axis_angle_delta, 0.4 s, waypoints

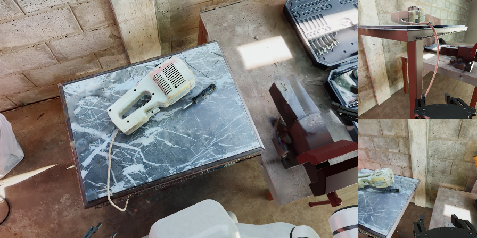R 243 -424 179, 75 30 -58, 36 -93 -2, 62. L 152 239 -144, 61 -71 -36, -76 -65 0, 48. Camera 111 23 810, 31 -10 -95, -31 -95 0

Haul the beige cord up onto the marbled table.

left position: 0.1 -0.2 -1.3; rotation: 0.19 0.76 -0.62 0.2; gripper: 4.7
